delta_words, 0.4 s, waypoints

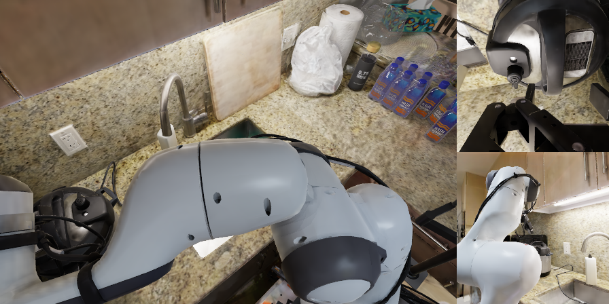R -408 530 207, -15 90 40, -93 2 -37, 60. Camera 889, 0 80 59, 100 0 0

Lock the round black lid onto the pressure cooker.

R right 2 up 10 away 1 tipleft 1 open 1
